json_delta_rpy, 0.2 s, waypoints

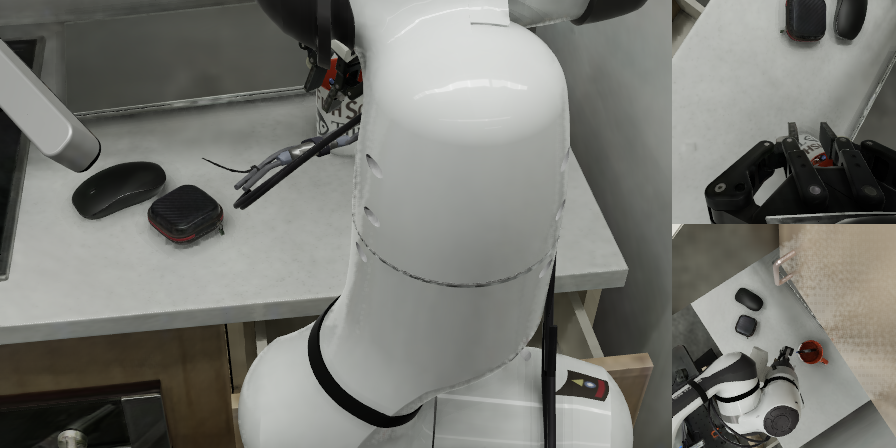R 546 29 324, 16 29 -94, 77 57 30, 27. Camera -404 100 990, 74 -7 -67, -9 -100 0

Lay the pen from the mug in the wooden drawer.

{"arm": {"position": {"x": 15.6, "y": -4.9, "z": 1.8}, "rotation": {"roll": 1.2, "pitch": -0.2, "yaw": 2.0}, "grip": 0.32}}
